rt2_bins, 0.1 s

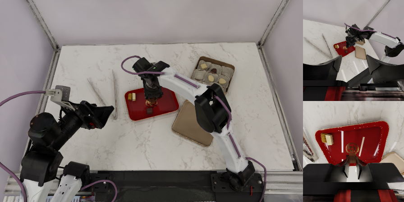R 365 30 61, 33 8 -94, 16 -99 -3, 20. L 183 194 312, 85 -51 -13, -38 -78 50, 87. Camera -169 7 955, 50 3 -86, 0 -100 -3

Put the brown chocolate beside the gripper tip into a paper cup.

0 131 117 133 128 128 122 242 128 128 128 128 128 128 0
